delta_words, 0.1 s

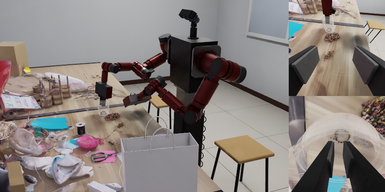R -299 777 1963, -11 99 -7, 64 2 -77, 15. L -86 685 1731, -41 57 71, 87 0 50, 59. Camera 857, 0 34 94, 100 0 0

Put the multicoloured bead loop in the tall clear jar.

R right 4 up 35 away 4 tipnear 1 tipleft 1 close 1 L right 0 tipaway 0 close 1
